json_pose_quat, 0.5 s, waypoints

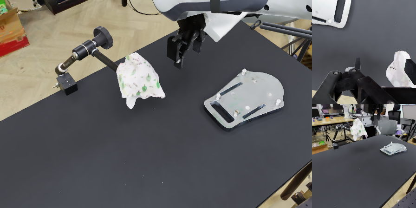R 546 -73 299, 0 1 -100, -31 95 1, 68. Camera 88 295 883, 51 -31 -80, -52 -86 0
{"arm": {"position": [0.546, -0.073, 0.299], "rotation": [0.002, -0.158, 0.987, 0.006], "gripper": 0.068}}

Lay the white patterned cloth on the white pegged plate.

{"arm": {"position": [0.602, 0.022, 0.369], "rotation": [-0.001, -0.181, 0.984, 0.000], "gripper": 0.067}}
